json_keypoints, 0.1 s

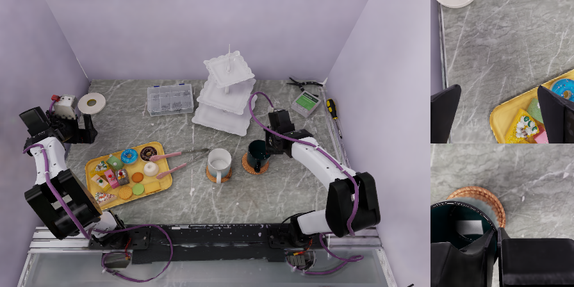R 307 -231 89, 55 2 -84, 3 -100 0, 6. L 342 454 160, 80 -9 -59, -11 -99 1, 90. Camera -183 4 944, 52 -3 -86, -1 -100 2
{"right": {"points": [241.1, -232.8, 190.0, 306.2, -217.9, 89.5, 307.0, -243.8, 89.4]}, "left": {"points": [245.2, 465.3, 230.4, 335.8, 399.6, 160.5, 347.7, 508.7, 159.5]}}

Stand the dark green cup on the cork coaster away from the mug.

{"right": {"points": [238.5, -232.0, 183.4, 304.8, -219.9, 83.6, 305.6, -239.9, 83.7]}, "left": {"points": [245.3, 465.5, 230.5, 335.8, 399.7, 160.6, 347.7, 508.7, 159.4]}}
